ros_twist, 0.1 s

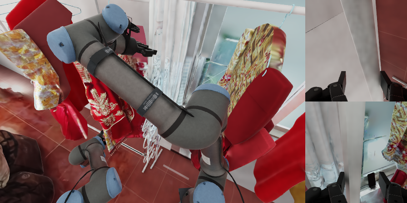R 571 -72 1630, 52 -75 -40, -83 -56 -1, 53. L 758 471 574, 84 5 -53, -47 54 -70, 53. Camera -79 -40 1960, 68 -4 -74, -5 -100 1

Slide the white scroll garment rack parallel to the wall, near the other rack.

right_twist: {linear: {x: 0.000, y: 0.000, z: 0.000}, angular: {x: 0.00, y: 0.00, z: 0.00}}
right_gripper: {position: 0.053}
left_twist: {linear: {x: 0.020, y: -0.005, z: 0.010}, angular: {x: 0.01, y: -0.01, z: -0.02}}
left_gripper: {position: 0.053}
